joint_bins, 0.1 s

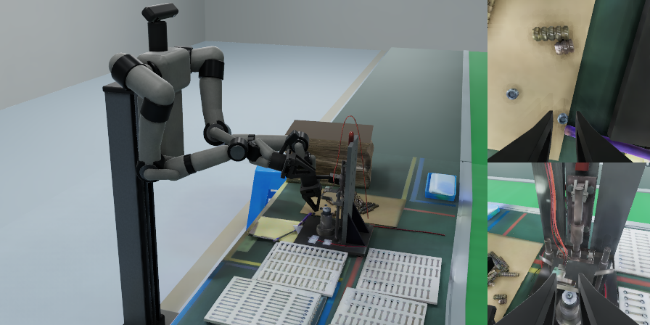R joints 24 1 -28 -128 -15 34 4, 547 -3 225, 94 22 -27, 23 -97 0, 19. L joints 3 -22 8 -94 -25 78 -4, 533 157 31, 27 4 -96, 17 -98 1, 19. Torso joints 720. Base. Camera 909 -1657 868, -31 89 -34, 94 33 0

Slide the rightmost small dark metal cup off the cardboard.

129 128 130 136 128 127 128 58 128 128 128 129 128 127 128 56 128 128 128 128
